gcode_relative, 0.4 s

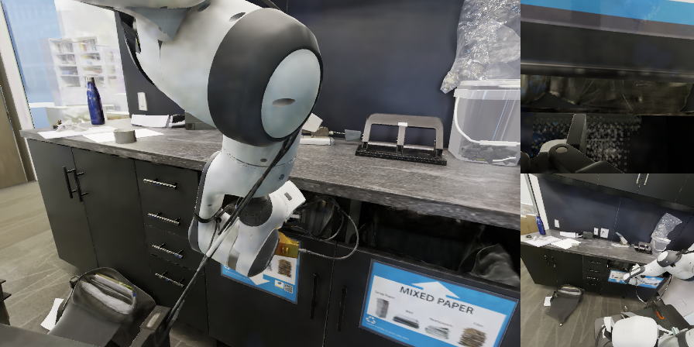R 748 -149 -157, 87 -4 -49, 4 100 0, 88. Camera 34 -242 223, 92 21 -32, 23 -97 1

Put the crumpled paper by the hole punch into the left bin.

G91 G1 X-61.6 Y8.9 Z11.5 A-0.4 B11.9 C1.8 S88.1
